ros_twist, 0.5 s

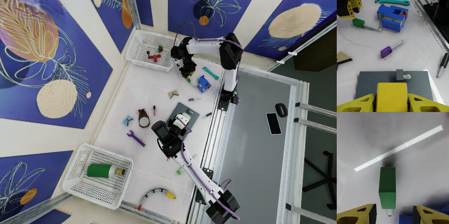R 297 -361 50, -27 15 -95, -52 -85 2, 28. L 257 -29 185, -23 -84 -49, -97 26 0, 22. Camera 293 115 847, 8 -22 -97, -95 -31 -1

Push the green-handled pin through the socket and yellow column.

right_twist: {linear: {x: -0.009, y: 0.002, z: -0.033}, angular: {x: -0.01, y: 0.01, z: -0.01}}
right_gripper: {position: 0.028}
left_twist: {linear: {x: 0.000, y: 0.000, z: 0.000}, angular: {x: 0.00, y: 0.00, z: 0.00}}
left_gripper: {position: 0.000}
